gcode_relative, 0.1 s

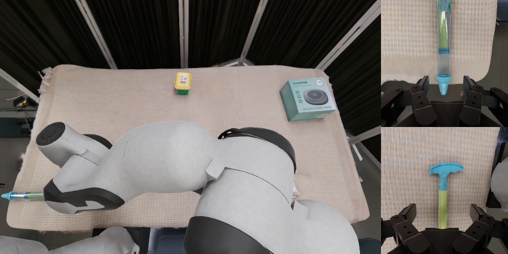R 212 309 87, -24 -3 -97, -96 -14 24, 85. L 148 666 84, 0 -17 -99, -100 -8 1, 55. Camera 150 -5 853, 37 1 -93, 6 -100 1

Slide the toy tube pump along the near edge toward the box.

T1 G91 G1 X0.4 Y0.4 Z-0.9 A-0.2 B-0.1 C0.0 S80.5
T2 G91 G1 X0.0 Y0.0 Z0.0 A0.0 B0.0 C0.0 S55.2
